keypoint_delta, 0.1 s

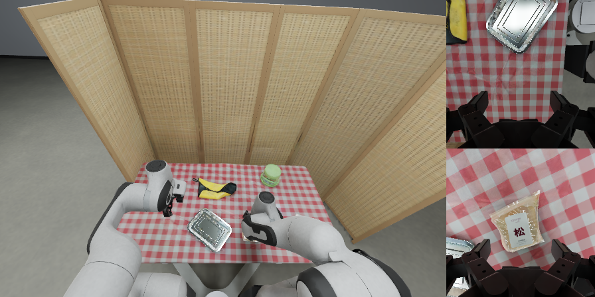R 218 1006 375, 0 100 1, 89 1 -45, 85. L -225 811 387, 0 100 2, -2 2 -100, 85. Camera 1127, 3 71 70, 100 -4 0

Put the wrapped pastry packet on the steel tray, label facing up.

R500536501492500478507499518
